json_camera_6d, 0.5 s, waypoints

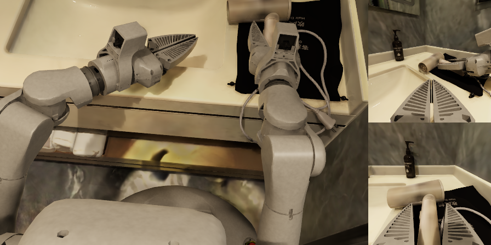R 209 -224 803, 14 -68 72, 99 13 -7, 75. L 16 -182 748, 75 -42 51, 62 70 -35, 2. Camera 1111, 0 -43 -90
{"right": {"position": [0.209, -0.224, 0.803], "rotation": [0.047, -0.722, -0.690, 0.989, 0.130, -0.068], "gripper": 0.075}, "left": {"position": [0.016, -0.182, 0.748], "rotation": [0.211, -0.576, -0.790, 0.621, 0.703, -0.346], "gripper": 0.002}}

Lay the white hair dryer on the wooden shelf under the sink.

{"right": {"position": [0.210, -0.224, 0.811], "rotation": [0.056, -0.732, -0.679, 0.989, 0.133, -0.061], "gripper": 0.075}, "left": {"position": [0.016, -0.182, 0.748], "rotation": [0.211, -0.575, -0.790, 0.622, 0.703, -0.345], "gripper": 0.002}}
